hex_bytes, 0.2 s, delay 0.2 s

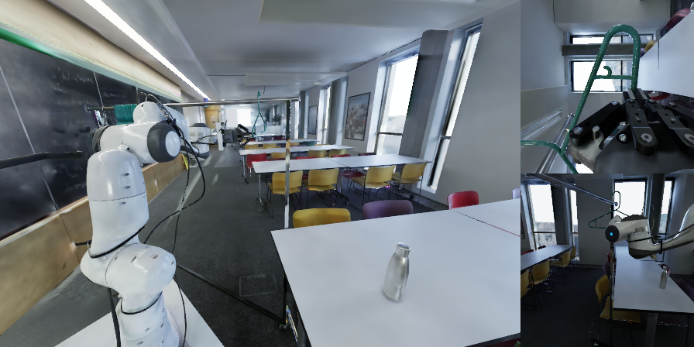R -31 66 920, 98 -2 -18, 2 100 2, 8. Camera 732, -1 28 96, 100 3 0

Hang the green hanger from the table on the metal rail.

6F27FF7FD800800800FFA
